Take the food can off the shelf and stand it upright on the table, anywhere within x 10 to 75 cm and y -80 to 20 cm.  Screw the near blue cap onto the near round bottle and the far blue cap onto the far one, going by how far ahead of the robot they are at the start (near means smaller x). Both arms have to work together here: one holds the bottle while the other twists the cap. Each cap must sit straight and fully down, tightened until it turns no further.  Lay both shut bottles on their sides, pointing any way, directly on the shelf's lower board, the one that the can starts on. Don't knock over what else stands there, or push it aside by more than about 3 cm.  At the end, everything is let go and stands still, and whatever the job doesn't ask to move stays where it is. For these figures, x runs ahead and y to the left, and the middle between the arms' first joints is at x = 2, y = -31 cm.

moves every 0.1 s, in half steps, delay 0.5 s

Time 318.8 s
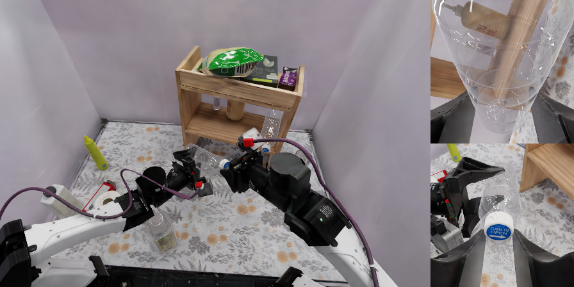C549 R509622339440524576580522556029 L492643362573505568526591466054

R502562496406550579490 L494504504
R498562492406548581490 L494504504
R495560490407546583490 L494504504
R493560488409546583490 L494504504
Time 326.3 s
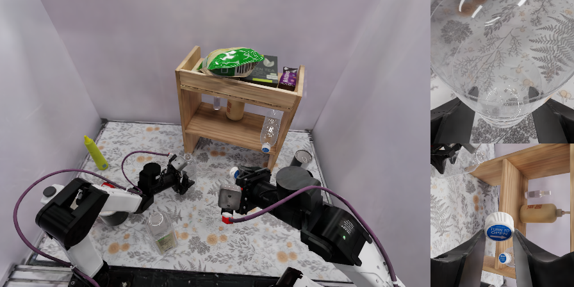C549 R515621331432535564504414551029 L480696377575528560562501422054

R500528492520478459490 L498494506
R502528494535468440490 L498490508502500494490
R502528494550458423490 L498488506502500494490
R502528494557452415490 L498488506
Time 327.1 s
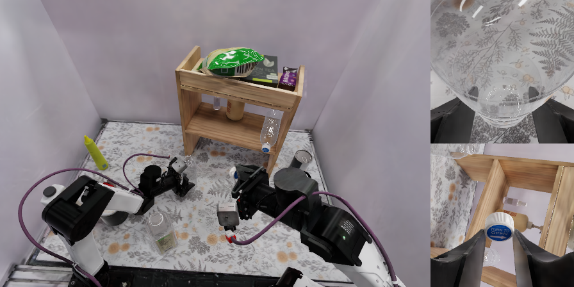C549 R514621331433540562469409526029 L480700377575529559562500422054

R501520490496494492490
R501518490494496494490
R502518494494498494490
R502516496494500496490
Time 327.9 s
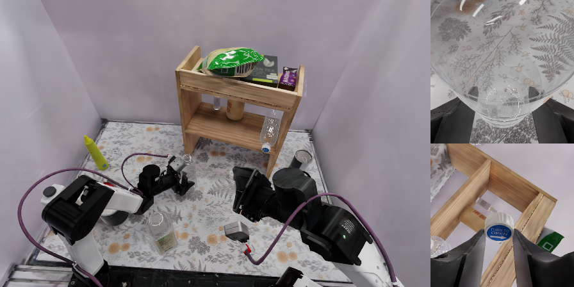C549 R514623330434548557442419502029 L480699377576527560562499422054

hold
L500502500
L500504500
L500506500
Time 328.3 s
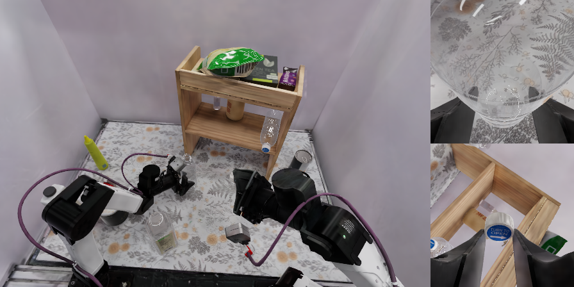C549 R515624330434549557441419502029 L480699377576527560562499422054

L500508500
L500504502
hold
L500498502502500500523
L500496502502500500523
L500496502502500500522
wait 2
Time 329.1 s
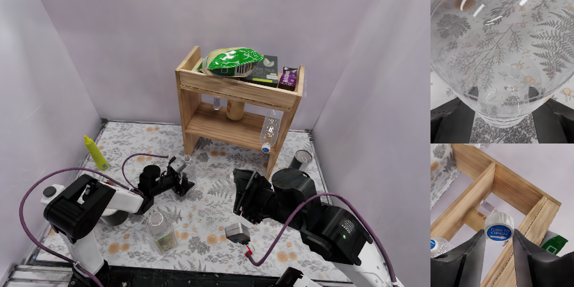C549 R515624330434549557442419503029 L480700377576528559562498422054

hold
hold
hold
hold
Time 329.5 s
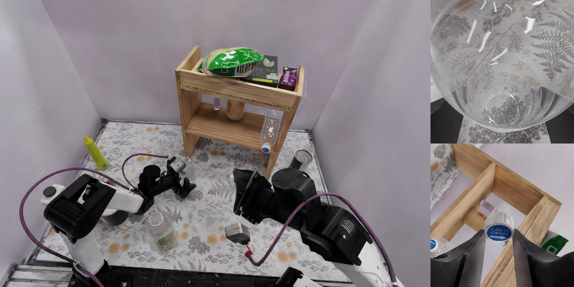C549 R515624330434549557442419503029 L480700377576527559562498422076

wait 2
L504484504508500494500
L508472508513500487500
L511470509519500483500
L508480506519500481500
L506492502515500479500
L506492500515500477500
L506492500513500477500
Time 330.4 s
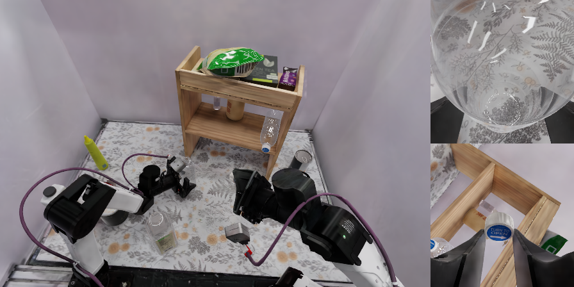C549 R514623330434549557442419503029 L480697379576523561562500422076

L506492498513502479500
L506500496509502483500
L504508496505502488500
L502506494502502492500
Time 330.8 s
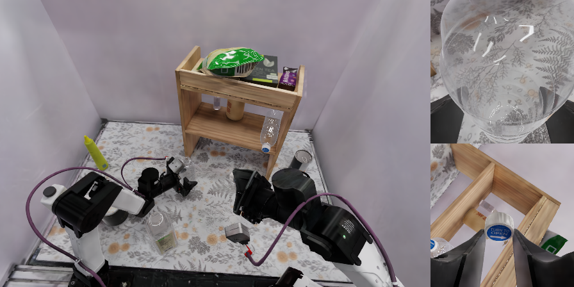C549 R514623330434549557442419503029 L481698380577514562563501422076

L502502494500500494500
L502498494
L502500494
L502504494496500498460
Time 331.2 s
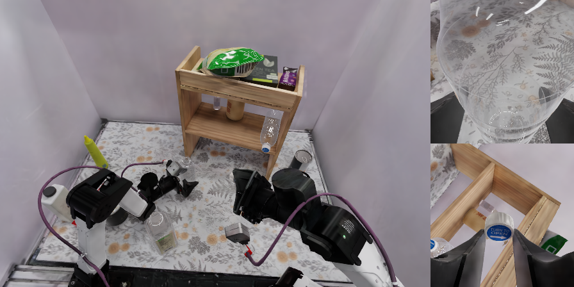C549 R514623330434549557442419503029 L482699380578505563563501422076

L500508494496500498460
L502508494496500498460
L502506496496500500460
L502506498496500500460
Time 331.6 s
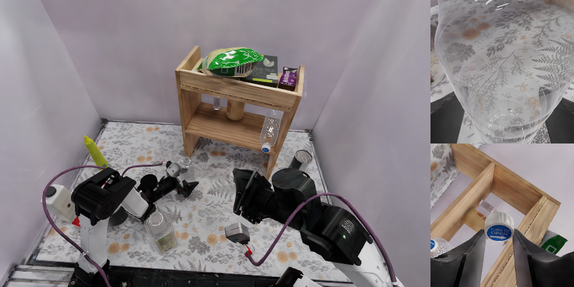C549 R514623330434549557442419503029 L482698380578503563563501422076

L502508498496500500460
L500514494490500507490
L497522490483500513490
L491484490497502522490
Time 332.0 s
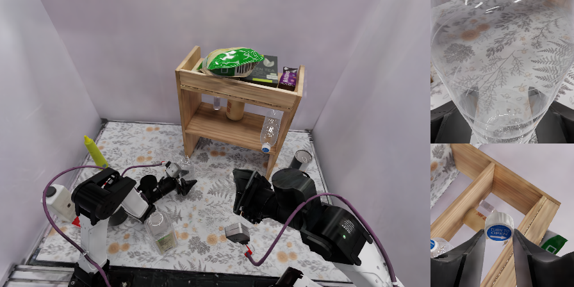C549 R514623330434549557442419503029 L482698380578502563563500422053

L487444491512502529490
L483416489526502537490
L483394491540502540490
L487402487545502544490
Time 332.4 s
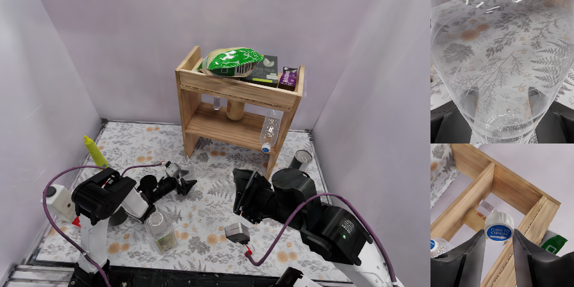C549 R514623330434549557442419503029 L482698380578503563563499422053

L491418482545500548490
L497424482545498550490
L501420484549498549490
L503410488551496547490
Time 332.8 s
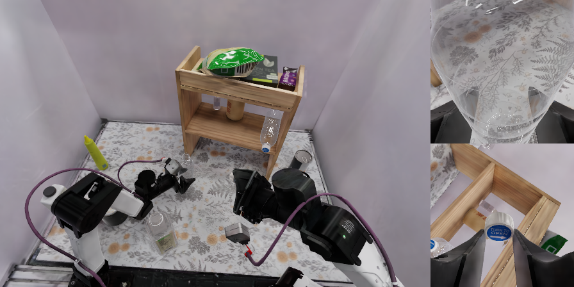C549 R514623330434549557442419503029 L480687378578507562562511422053

L508398492555496545490
L512390491557494543490
L515386487559494543490
L519388483558492541490
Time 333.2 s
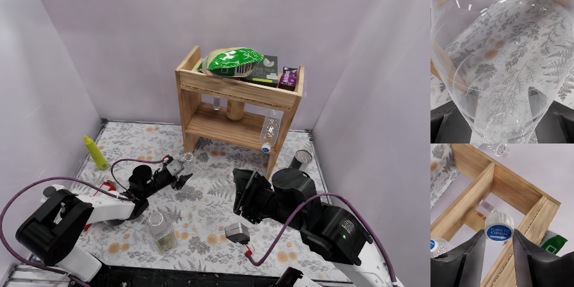C549 R514623330434549557442419503029 L479677374577510563556537426053

L521388481556492539490
L525390481554492535490
L527392478552494531490
L527398478545494523490
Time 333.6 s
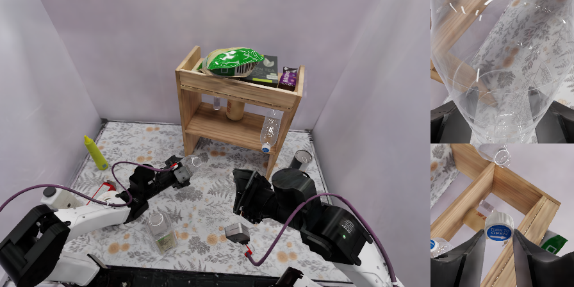C549 R514623330434549557442419503029 L483665371576510564546562436053

L527404476539496518490
L513420485531496510490
L502432496522496505490
L492442502518496501490
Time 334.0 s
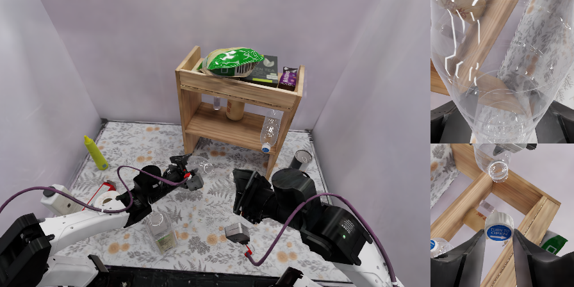C549 R514623330434549557442419503029 L489655366575509566533581451053

L492444500514496499490
L494442500514498497490
L494442500514498495490
L496444498514498493490
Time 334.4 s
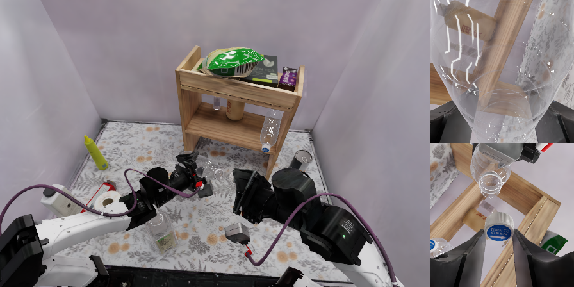C549 R514623330434549557442419503029 L493650363575508566526588461053

L498462498510500495490
L500486500
hold
L504504500
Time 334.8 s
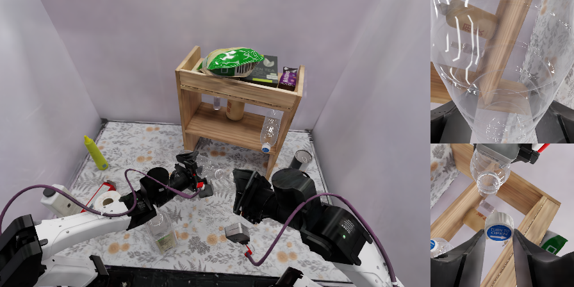C549 R514623330434549557442419503029 L493648363574507567525589463053

L504504500
L504502500
L504504500
L502504500
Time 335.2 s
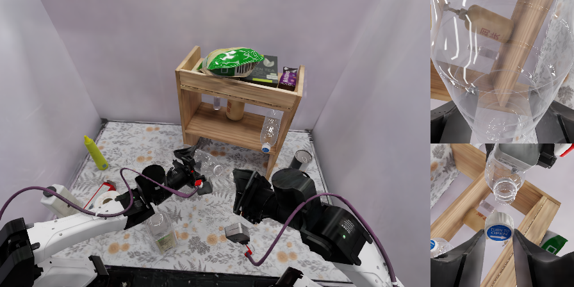C549 R514623330434549557442419503029 L492643363574503568527591467053

L502504500
L502504500
L502506500
L502506500
L502506500
L502508500
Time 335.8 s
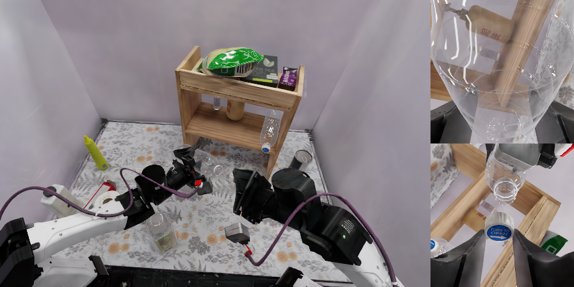C549 R514623330434549557442419503029 L492642363574502568527591468053

L500506500
L500504500
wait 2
R494500506
R491498511502502502490
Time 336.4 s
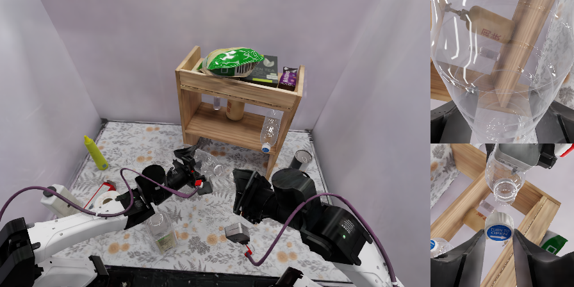C549 R514623330434549557442419503029 L492642363574502568527591468053

R483500513
R479500515
R477504515500500502490
R483502515
R487502511
R486502509498500502490
R484506509
R486502507
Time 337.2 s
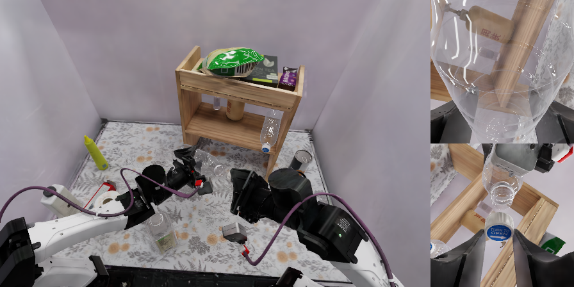C549 R512624331434549557442419501029 L492642363574502568527591468053

R490498505
R494498502
R496496504
R498498502
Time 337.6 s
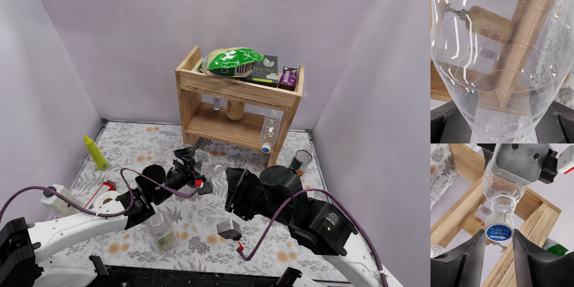C549 R510626333434551556440420502029 L492642363574502568527591468053

R498498502
hold
hold
hold
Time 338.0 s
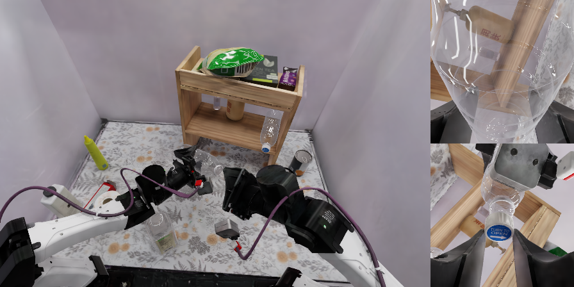C549 R509626333434551555440420502029 L492642363574502568527591468053

hold
hold
R498502502
R496502504
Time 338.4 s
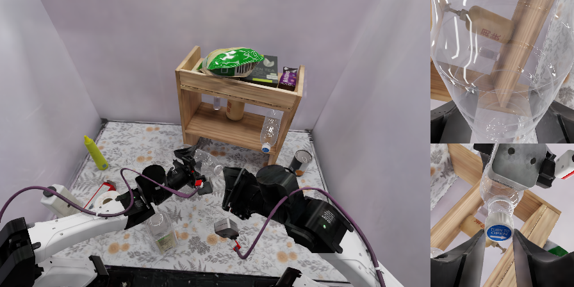C549 R508626333434550556441419503029 L492642363574502568527591468053

R494504506
R492504508
R492504508
R494502508
R494502508
R494504508
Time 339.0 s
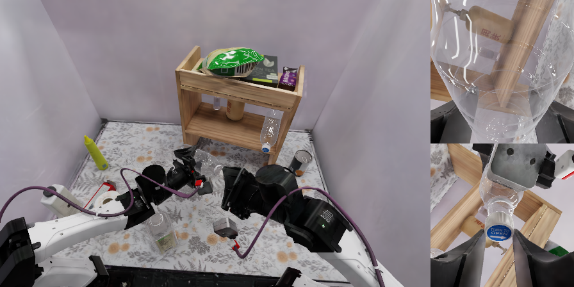C549 R508627334434550556441419503029 L492642363574502568527591468053

R494504508
R494504508
R494502508
R495504510
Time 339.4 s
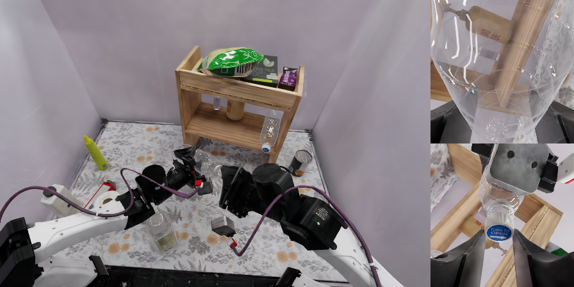C549 R507627335434550556441419503029 L492642363574502567527591468053

R495502510
R494502508
R496500506
R496500506
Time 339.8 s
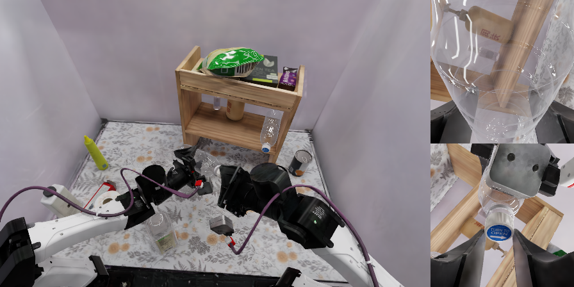C549 R506628335434550556441419503029 L492643363574502567527591467053

R496500506
R496500506
R496498506
R498496504
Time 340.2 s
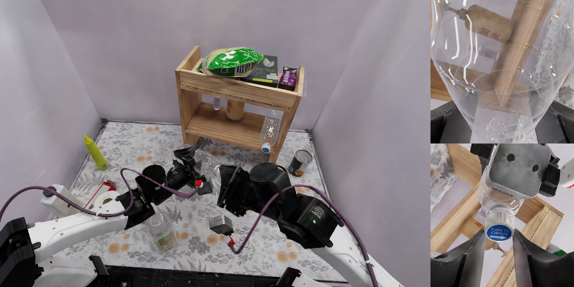C549 R506628336434550556441419503029 L492643363573502568527591467053

R498496502
R496496500
R498496500
R498496500
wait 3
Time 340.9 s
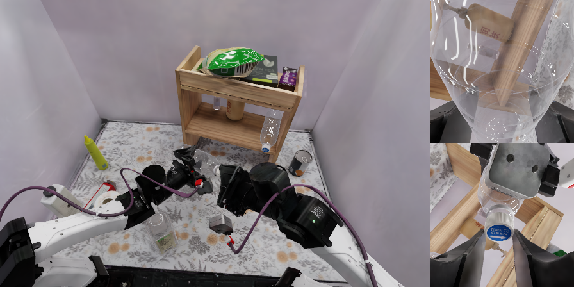C549 R506628336434550556442419503029 L492643364573502568527590467053

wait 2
R498498500481514521490
R496498500460528544490
R496498502444542565490
R498496504432552576490
R500496504427556582490
R500496504425558584490
R500496502423558586490
R500496504423558586490
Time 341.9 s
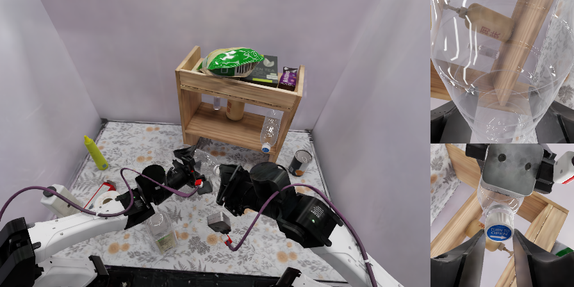C549 R506628336432547556457412521029 L491643364573502568527590467053

R500496504421560589490
R500494504421560589490
R502492502421560589490 L502498498
R504490502423560588490
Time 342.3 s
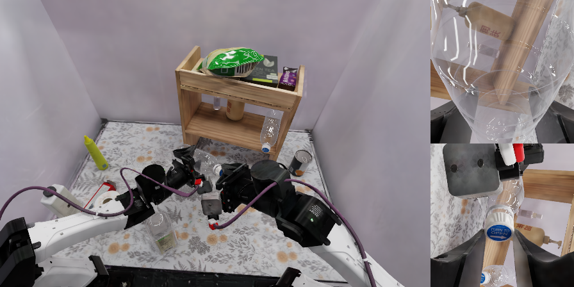C549 R506628337430541559493414551029 L491643364573503569527590467053

R504490500423560588490
R504490500423560588490
R504488500423560588490 L502496500
R504488500423560588490 L502494500
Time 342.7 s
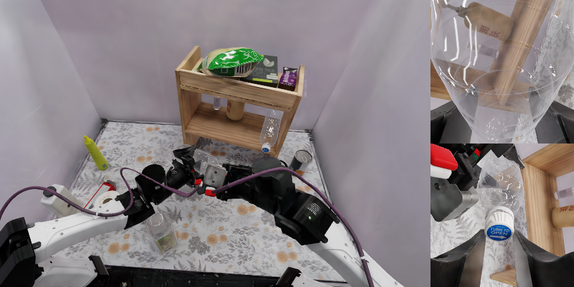C549 R505629338432536564538443573029 L491643364573503568527590467053

R504488500423560588490 L500494500
R504486500423560588490 L500494500
R506488500421562589490 L500494500
R506490498421562589490 L502496500
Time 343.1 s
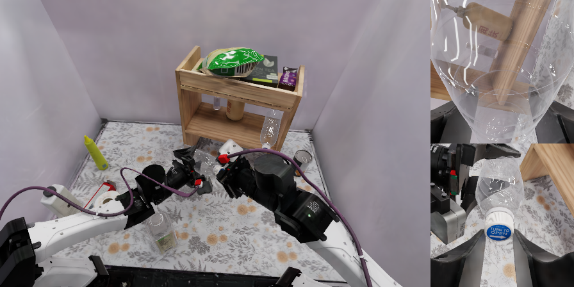C549 R505629338436533569570489570029 L491644364573504568527590467053

R506490498419562591490 L500496500
R500500500500500500490 L500494500
R500500500500500500490 L498492502
R500500502509494489490 L498492502
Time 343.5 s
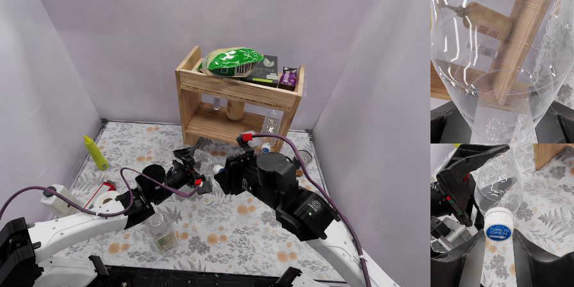C549 R505629338442535574580544542029 L491644364573503568527590466053

R504504502 L500494502
R504504504 L500496500
R504504504 L500496500
R504506504 L500496500500498500533
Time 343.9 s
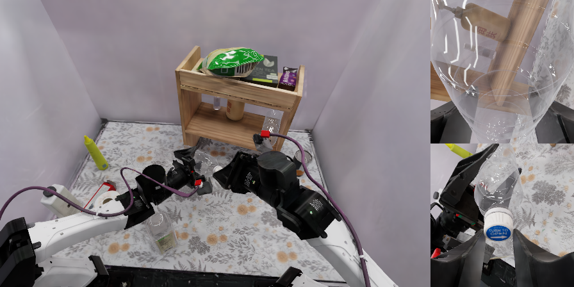C549 R505629337444536574576559529029 L492644364573503568527590466053

R504504504 L500496500500498500533
R504504502 L500498500500498500531
R506504500 L490502509
R510496493 L485506517496492502500
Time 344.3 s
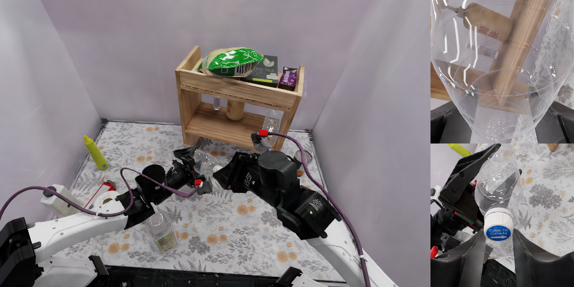C549 R505629338443536574576558530029 L491643364573503568527590467053

R510494493 L485508517496492502500
R510494493 L485508515496492502500
R508498494 L487508513496494502500
R504502496 L492506506
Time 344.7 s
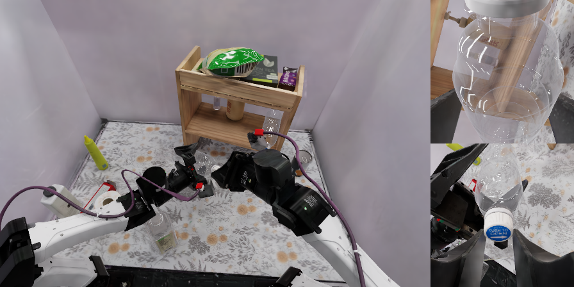C549 R504631339444538574577558529029 L494642361576501565527591467084

R515500511504514498490 L486512497494496504500
R526496527510528495490 L479514485494496506500
R532496528518540495490 L458506464494498504500
R534498526522546495490 L441498445
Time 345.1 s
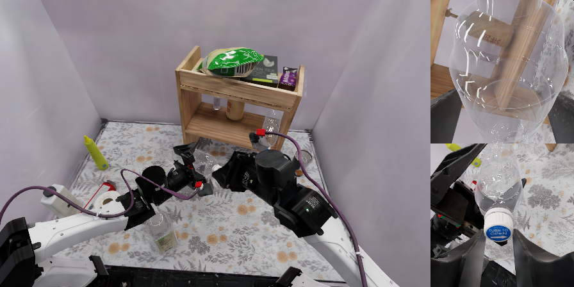C549 R505630338444537575576558529029 L493642363575501566527591468084

R525496521520538499490 L449504451
R527490522522542501490 L453512451496502504500
R527488524524546503490 L459524454494502506500
R525492521528550500490 L457534452492502508500
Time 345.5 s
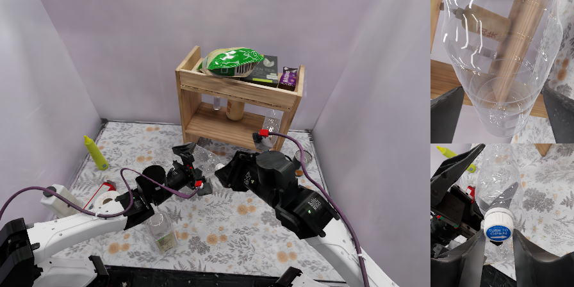C549 R508630340452536580581554523029 L490643362573504568526591467084

R527494521528552500490 L457524448494502506500
R531492522530556500490 L465514454
R533488524532556500490 L472516458496504502500
R534490526532556498490 L486528471494504504500
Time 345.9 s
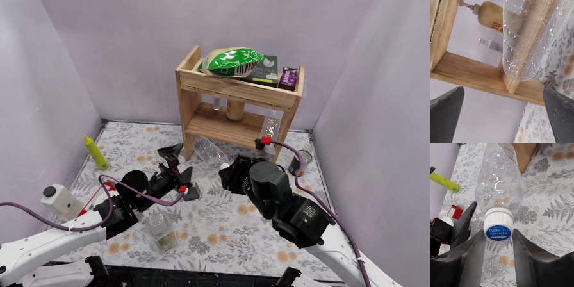C549 R511632341468530590586549515029 L482638355573501568528591469084

R532496528530554496490 L497536482492504506500
R530502530526550493490 L508540492492504508500
R526506529523546489490 L510540493492502508500
R524508529519540487490 L510536493494504506500
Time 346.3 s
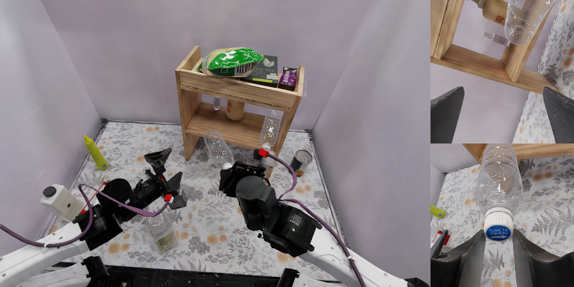C549 R513632343491516598589545501029 L474634348573498568530591470084

R522510529517534485490 L510534493494504504500
R522508533515528485490 L508530496494502504500
R524506539513526483490 L506518498
R521514555509520475490 L506506498
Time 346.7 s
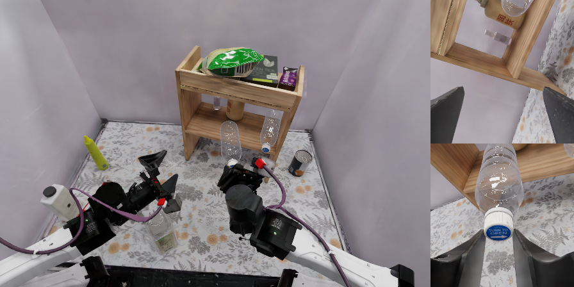C549 R517634347511505599590542488029 L473634347573499568530591470084

R514526569504514466490
R505526558502506468490
R506526564498498466490
R508522570494494468490
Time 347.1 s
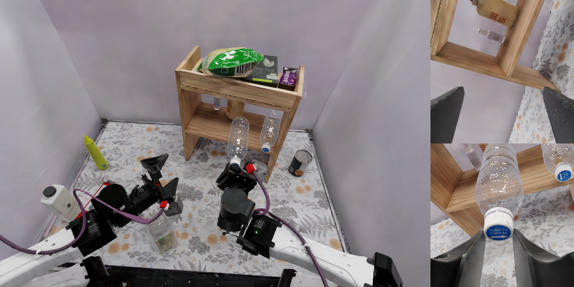C549 R520636352527495596590536476029 L474638346574502568527591468084

R510520580492492468490
R513524589490492465490
R505516594490490467490
R498502578494490472490
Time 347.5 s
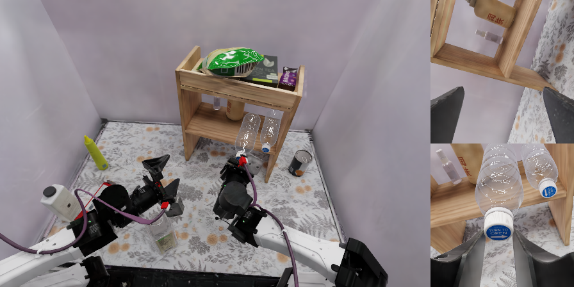C549 R524640360535492593591524468029 L474639346574503567527591467084

R498496576499490480490
R504498574501492486490
R504508570503492490490
R501518562504492494490
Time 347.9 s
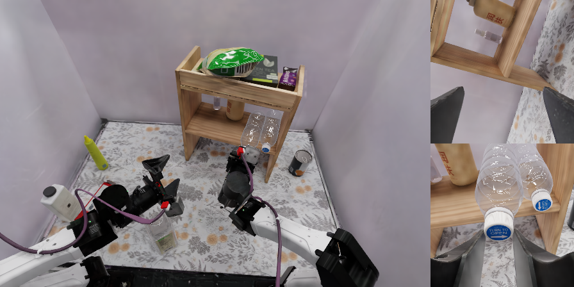C549 R530646371537492593593509464029 L474639346574503568527590467084

R497528546502492496490
R496534538500494498490
R495522526
R491512519
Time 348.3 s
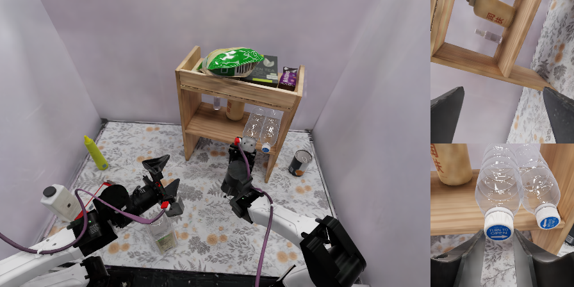C549 R534649382536492593593499464029 L474639346574503568527590467084

R491506515
R491506513
R491508513500494498490
R491508513500494498490
